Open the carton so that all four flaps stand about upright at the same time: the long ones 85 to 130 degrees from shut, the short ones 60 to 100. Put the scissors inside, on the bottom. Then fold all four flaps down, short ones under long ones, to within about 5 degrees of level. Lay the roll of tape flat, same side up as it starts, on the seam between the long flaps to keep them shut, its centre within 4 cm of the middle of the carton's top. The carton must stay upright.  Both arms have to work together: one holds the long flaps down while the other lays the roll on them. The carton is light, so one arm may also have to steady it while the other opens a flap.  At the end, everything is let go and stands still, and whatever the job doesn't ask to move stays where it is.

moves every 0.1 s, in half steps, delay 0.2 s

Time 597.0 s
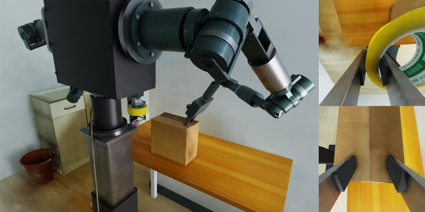C520 R536617501459586530560500580050e586556396 L460604523500600499579500439018e388576529 E500541

hold
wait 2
L510500500e507498499
L534506498e527494502
L566510496e549486504
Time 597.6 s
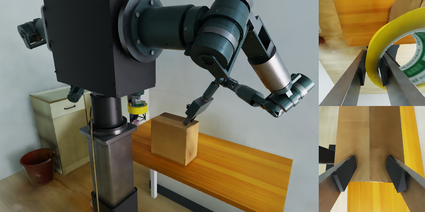C520 R536617501460586530561500580050e586555396 L461604523500600499579500439018e390575529 E500541

L589512493497500500490e571478505
L606512492e585470504
L616510492e594462502
L616506492e597454499
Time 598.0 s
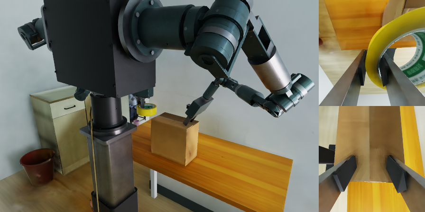C520 R536617501460586530561500580050e586555396 L473606523500600498579499439018e398573529 E500541

L609502492e593448498
L597498494503500500490e583448495
L585494494e572452491
L560494498504500502490e553460493
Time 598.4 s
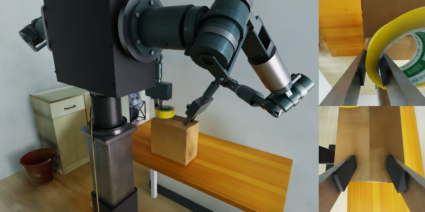C520 R536617501460586530561500580050e586555396 L500608520500600498579499439018e419563529 E500541

L536494497e532474495
L513498500e512490498
L503498500
hold
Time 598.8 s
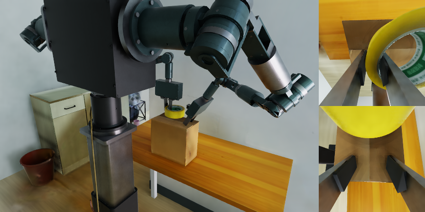C520 R536617501460586530561500580050e586555396 L511608520499600500579501439018e429556528 E500541

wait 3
L500502500
L500506500
L499508498
L499508498
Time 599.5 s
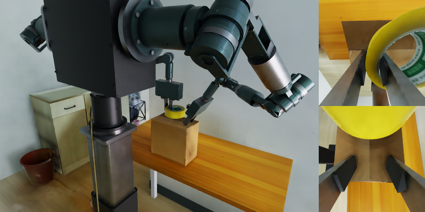C520 R536617501460586530561500580050e586555396 L511608520499600500579501439018e430556528 E500541

L500508500
L500508500e499512486
L500508500e498514484
L499510496
